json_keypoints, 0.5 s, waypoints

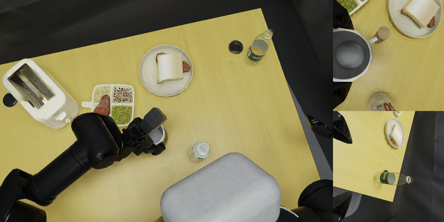R 268 -441 236, 74 32 -60, 40 -92 0, 92. L 325 61 94, 18 -38 -91, -90 -44 0, 81. Camera 158 59 1127, 22 -6 -97, -25 -97 0
{"right": {"points": [180.0, -479.3, 307.8, 245.7, -389.1, 236.4, 290.9, -492.0, 236.4]}, "left": {"points": [303.2, 106.8, 202.6, 280.0, 38.7, 94.1, 370.8, 83.2, 93.9]}}

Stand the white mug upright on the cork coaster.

{"left": {"points": [292.5, 108.5, 191.2, 272.7, 41.9, 82.7, 357.1, 83.1, 82.7]}}
